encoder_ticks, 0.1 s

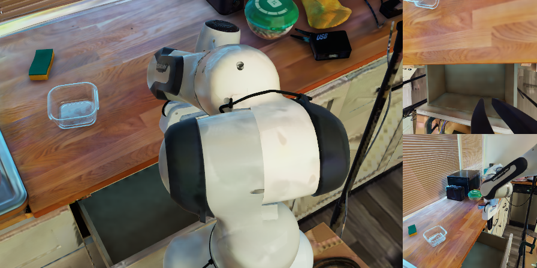R joints -22 -19 2 -153 14 124 14, 338 -85 256, -12 26 -96, 2 -96 -26, 16. Camera -287 216 1212, 55 -28 -79, -45 -89 0
1795,1827,2072,309,2211,3457,2207,16

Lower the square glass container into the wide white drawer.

1828,1893,2118,411,2253,3462,2329,25
